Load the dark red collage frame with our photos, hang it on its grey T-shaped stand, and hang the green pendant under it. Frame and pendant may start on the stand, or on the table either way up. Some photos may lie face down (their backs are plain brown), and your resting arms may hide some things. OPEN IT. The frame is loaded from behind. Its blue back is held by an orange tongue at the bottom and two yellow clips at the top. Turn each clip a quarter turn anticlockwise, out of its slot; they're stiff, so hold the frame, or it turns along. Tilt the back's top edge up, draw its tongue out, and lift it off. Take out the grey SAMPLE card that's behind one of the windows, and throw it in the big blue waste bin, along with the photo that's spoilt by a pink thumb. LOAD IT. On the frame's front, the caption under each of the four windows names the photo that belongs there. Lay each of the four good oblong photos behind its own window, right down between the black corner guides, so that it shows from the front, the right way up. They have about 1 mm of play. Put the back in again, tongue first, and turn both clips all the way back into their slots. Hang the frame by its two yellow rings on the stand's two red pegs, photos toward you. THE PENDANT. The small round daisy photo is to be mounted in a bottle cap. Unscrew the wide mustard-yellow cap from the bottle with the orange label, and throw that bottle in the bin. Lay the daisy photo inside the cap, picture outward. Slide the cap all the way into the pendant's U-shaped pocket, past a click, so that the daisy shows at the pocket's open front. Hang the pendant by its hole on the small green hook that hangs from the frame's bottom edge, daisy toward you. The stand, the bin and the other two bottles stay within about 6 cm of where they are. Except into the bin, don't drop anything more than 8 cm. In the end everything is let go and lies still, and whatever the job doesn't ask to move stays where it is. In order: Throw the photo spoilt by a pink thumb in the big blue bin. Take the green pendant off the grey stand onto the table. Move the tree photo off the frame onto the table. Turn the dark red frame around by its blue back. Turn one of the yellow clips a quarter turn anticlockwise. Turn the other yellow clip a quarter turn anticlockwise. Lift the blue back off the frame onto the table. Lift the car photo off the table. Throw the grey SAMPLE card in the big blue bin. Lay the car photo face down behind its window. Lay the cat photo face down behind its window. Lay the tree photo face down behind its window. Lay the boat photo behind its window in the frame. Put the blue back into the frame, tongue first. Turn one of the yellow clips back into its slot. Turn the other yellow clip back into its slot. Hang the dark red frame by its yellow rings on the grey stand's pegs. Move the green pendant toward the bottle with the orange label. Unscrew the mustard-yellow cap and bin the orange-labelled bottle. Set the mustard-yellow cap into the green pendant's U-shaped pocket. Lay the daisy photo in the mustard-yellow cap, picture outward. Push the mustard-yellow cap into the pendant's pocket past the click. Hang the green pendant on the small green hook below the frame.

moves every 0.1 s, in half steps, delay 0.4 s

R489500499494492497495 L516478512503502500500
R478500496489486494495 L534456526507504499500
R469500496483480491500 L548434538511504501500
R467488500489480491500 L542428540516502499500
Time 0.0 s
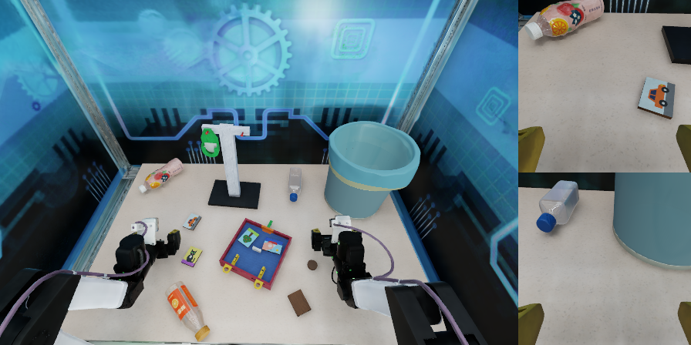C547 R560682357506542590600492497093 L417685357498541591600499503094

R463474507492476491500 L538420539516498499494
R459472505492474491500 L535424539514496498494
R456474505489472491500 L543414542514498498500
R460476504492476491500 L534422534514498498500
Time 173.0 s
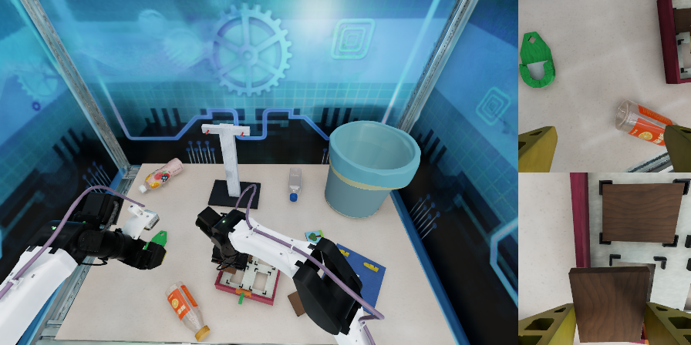C547 R478687330491599512597511477045 L428658326525591533592489462076

R531552469482504484490
R531546469482504484490
R531544469482504484490
R533542468482504484490
R533542468482504484490
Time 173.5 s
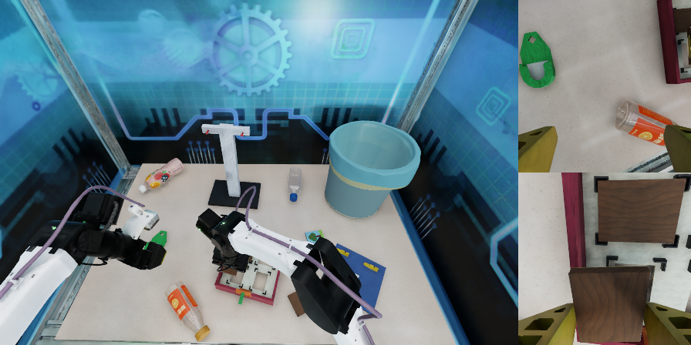C547 R479689330492599511597510477045 L428658326525591533592489462076

R530536470485504486490
R521522476488504489490
R515508481492502494490
R509500489494502497490
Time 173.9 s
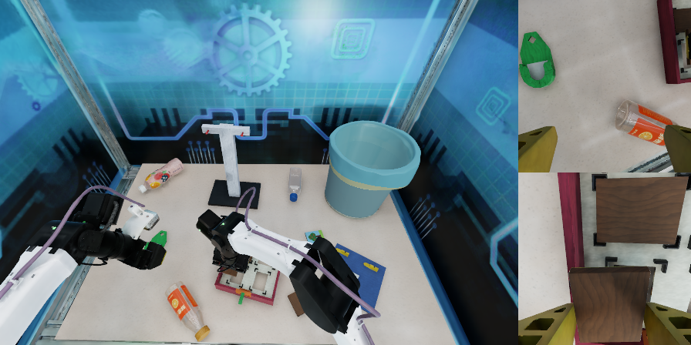C547 R479691329493599510597509477045 L428658326525591533592489462076

R506500492
R506498495
R503498497
hold
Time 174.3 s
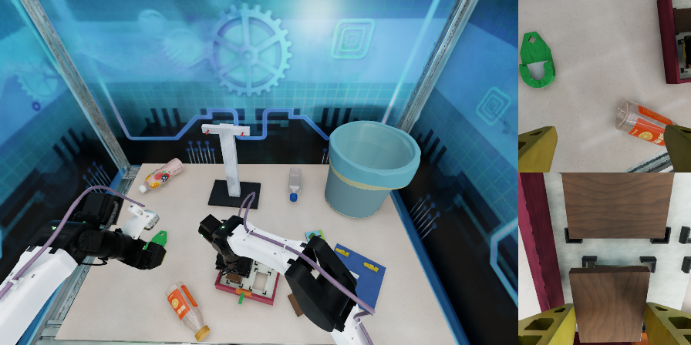C547 R482694327498600506597504475045 L428658326525591533592489462076

hold
hold
hold
R499500501499500499490
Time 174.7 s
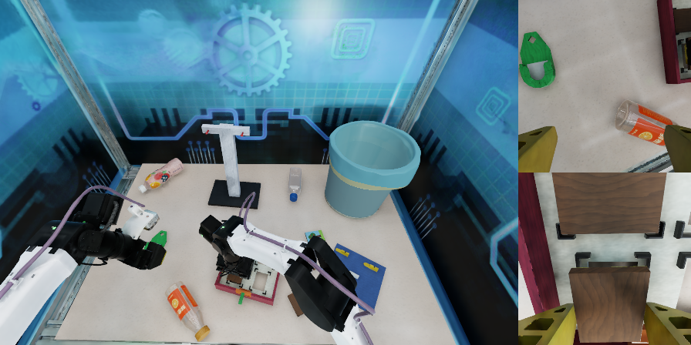C547 R482694326499600504597502475045 L428658326525591533592489462076

R499502501496500498490
hold
R494500505
R490496507
R490494509
R491498508
R497506503
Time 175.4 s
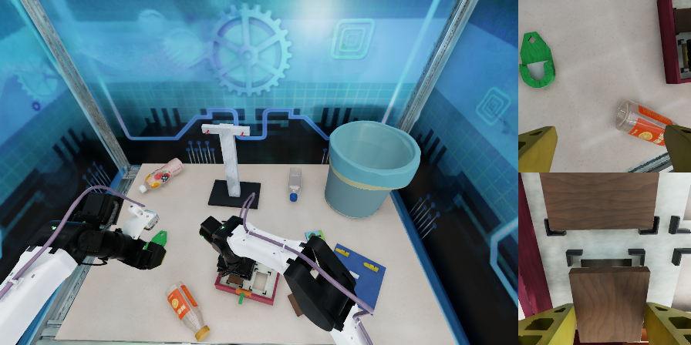C547 R483695325501600502597500475045 L428658326525591533592489462076

R499512501499500499490
R500514500
R500516500497500497490
R500514500
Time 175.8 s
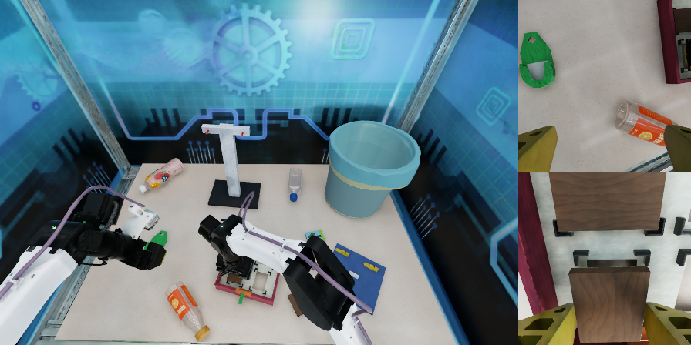C547 R482695325500600502597501475045 L428658326525591533592489462076

R500514500499500499490
R500512500499500499490
R500512500
R501510501
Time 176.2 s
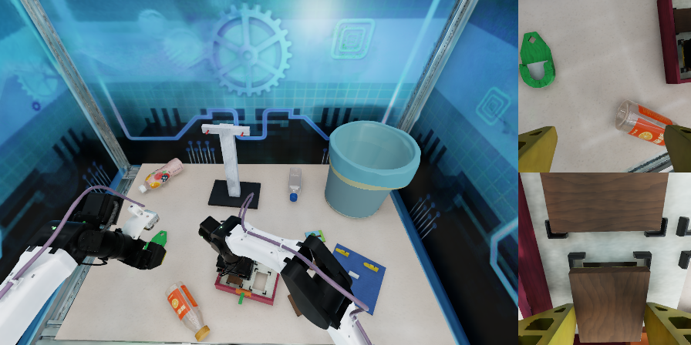C547 R483697325501600501597499475045 L428658326525591533592489462076

R501510501
R500510500
R500510500
R500510500
R500510500
R500510500
R500508500
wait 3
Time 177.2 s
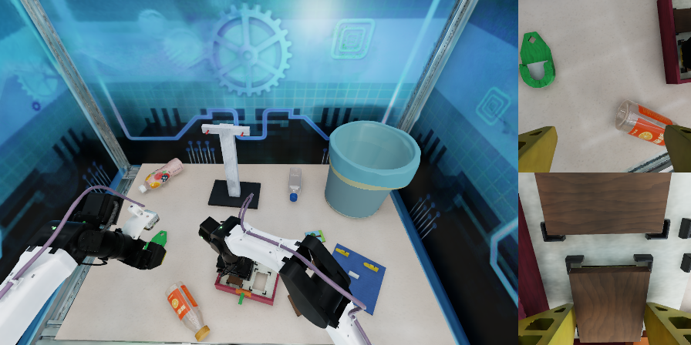C547 R483698325502600500597498474045 L428658326525591533592489462076

R499498501503500500514
R499498501503500500506
R500498503503500500505
R500500503
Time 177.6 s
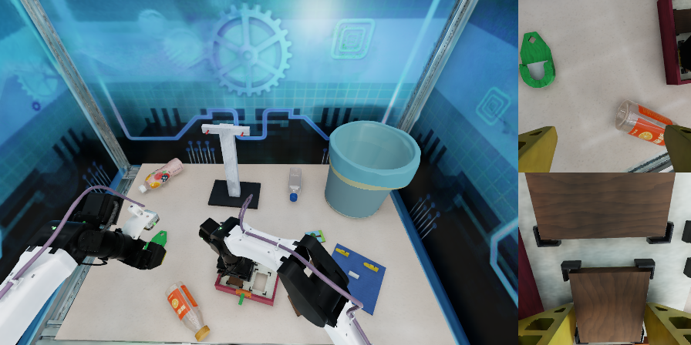C547 R483699325502600500597498474045 L428658326525591533592489462076

R503500503
hold
hold
hold
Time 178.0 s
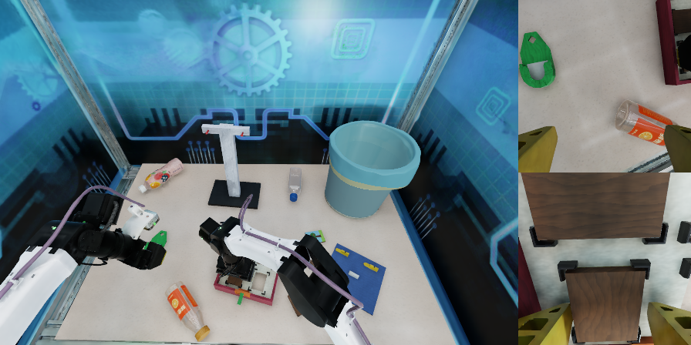C547 R483698325502600500597498474051 L428658326525591533592489462076

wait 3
R500492503
R498482504503500503500
R497476506504500504500
R495468507505500506500
R498448507508500506500
R500428508508500506500
R523418520515494505500
R549410531520490504500
R572412538523488501500
R584424545526486498509
R582438550526482498509
R577446552526478498505
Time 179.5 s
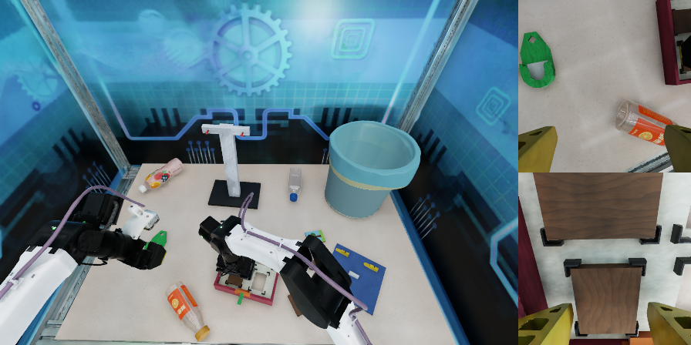C547 R484694326501600504597500476050 L428658326525591533592489462076

R572452556525476501508
R572454562525474501508
R569456562525474501505
R568460563524474503509
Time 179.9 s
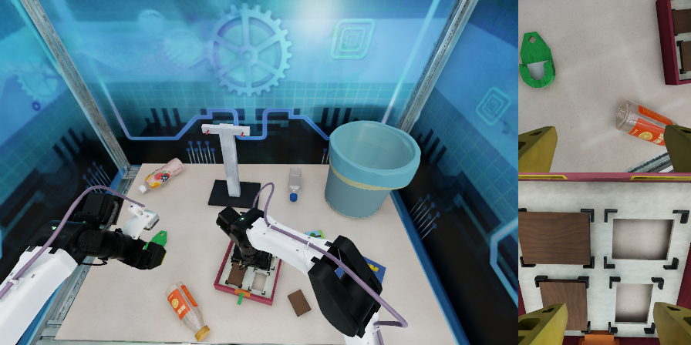C547 R497688331503599511598499479059 L428658326525591533592489462076

R566466564522474504509
R565468566522474504505
R565472566521474505509
R563472564521474505509
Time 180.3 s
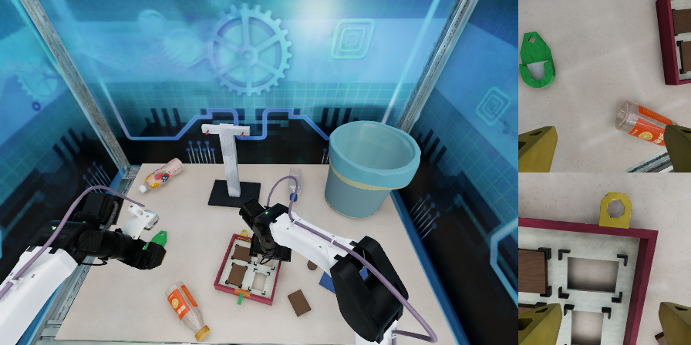C547 R511687337505598518599498487069 L428658326525591533592489462076

R560472564521474508505
R558476561519472509500
R555478558519472509500
R550478555518472508500
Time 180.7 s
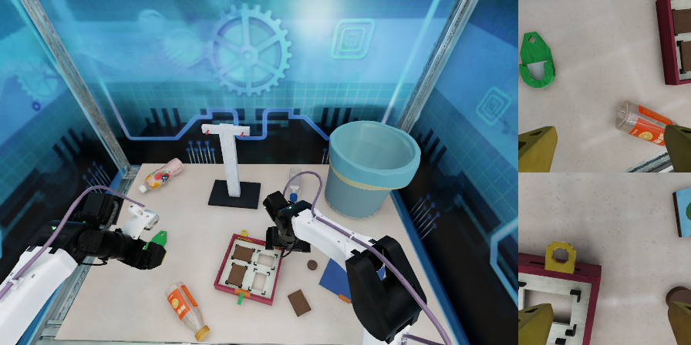C547 R524688345505597522600497494081 L428658326525591533592489462076

R527472545517474509500
R519474542517476509500
R515478538514476509500
R517482533511480509500
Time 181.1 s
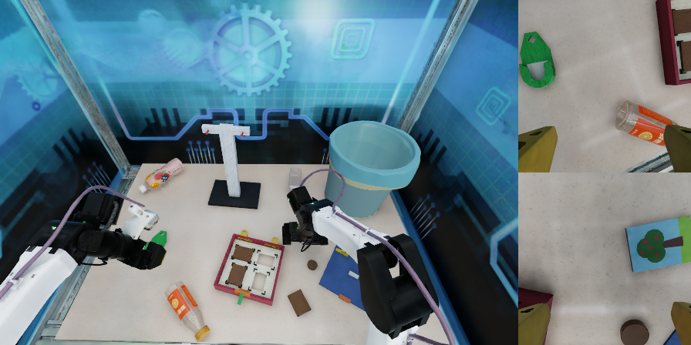C547 R538690351504597525600496500084 L428658326525591533592489462076

R517484533510482508500
R510486532510484508500
R503488530510484508500
R501490528510486508500
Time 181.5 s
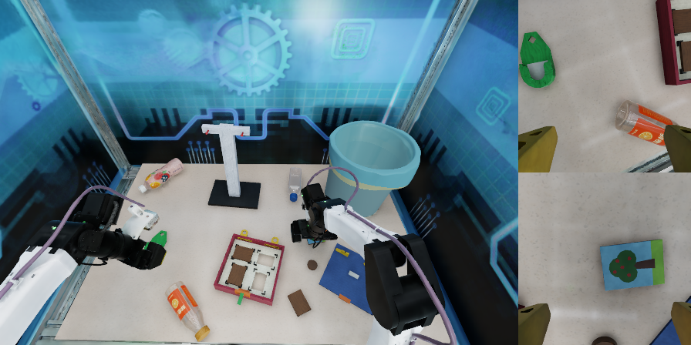C547 R545690356501596528600496508084 L428658326525591533592489462076

R501492528507488507500
R503494527507488507500
R503496527507488507500
R499492525507490507500
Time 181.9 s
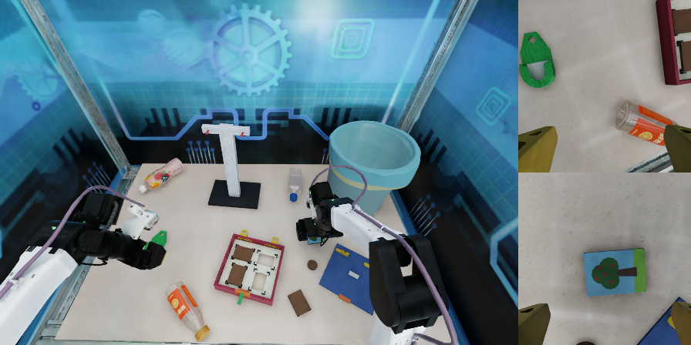C547 R548690357500596529599496512084 L428658326525591533592489462076

R493490525507492507500
R489490524507492507500
R488490522507494507500
R488488522508494509500
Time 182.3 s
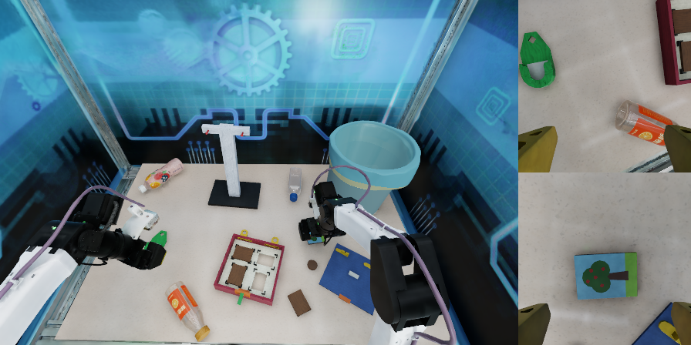C547 R550691358500596529599496514084 L428658326525591533592489462076

R489488524508494509500
R490488522507494507500
R495488518505496506500
R495488515
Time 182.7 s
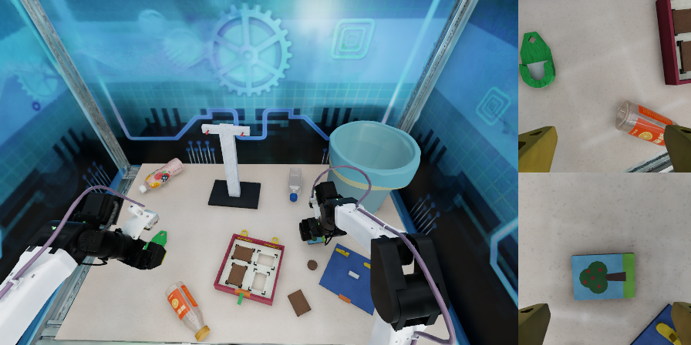C547 R551691358499596529599496515084 L428658326525591533592489462076

R497490508
R498494504
hold
hold
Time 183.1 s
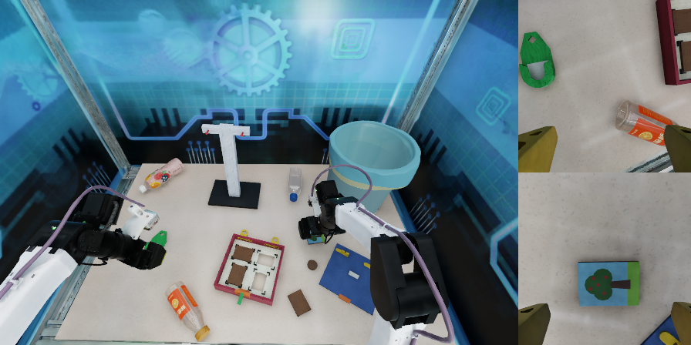C547 R550691360496595531598499517084 L428658326525591533592489462076

hold
R501514501
R500530503504502499500
R501544504
R503554497
R502552490
R503546489
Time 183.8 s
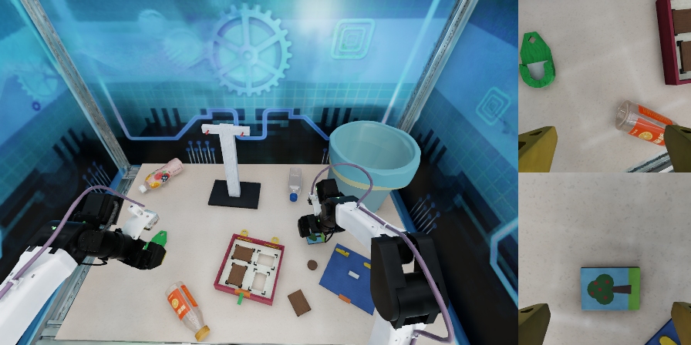C547 R549690362495594533598499518084 L428658326525591533592489462076

R504540486
R505540485
R505540482493502498500
R505540482492502497500
